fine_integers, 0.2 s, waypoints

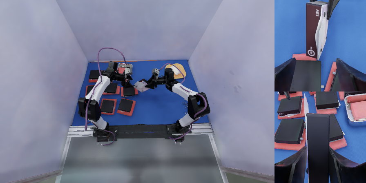R 335 -45 193, 11 98 -17, 98 -14 -16, 32. L 337 74 229, 7 -89 -44, -99 -9 3, 69. Camera -140 45 955, 47 -1 -88, -4 -100 0
33496,-4491,19348,-14950,-11387,-10886,3157,33665,7426,22862,16312,-14519,9774,6932

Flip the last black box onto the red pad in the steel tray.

31293,-3890,18968,-14339,-12521,-10746,1586,31006,7026,24483,15567,-14658,9757,6920
